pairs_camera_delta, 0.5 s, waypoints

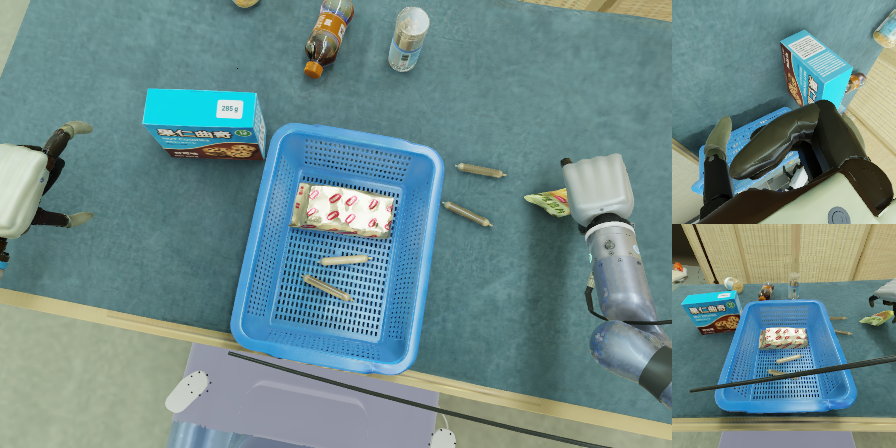R 394 -40 783, -3 22 98, -12 -97 21, 89, tips -37 80 130, -46 153 135, -43 83 84, -52 90 63, -65 85 49. L -336 -67 647, 59 -17 79, 15 -94 -31, 106, tips 14 67 141, 28 160 148, 27 82 90, 50 87 92, 55 81 62. Camera 805, 3 -22 -97

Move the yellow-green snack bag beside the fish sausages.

R: position x=-2 y=-3 z=+28 rotation rx=+0.1 ry=-0.1 rz=-0.5 grip=-12 thumb thumb_x=+1 thumb_y=+3 thumb_z=-2 index index_x=-1 index_y=-4 index_z=+0
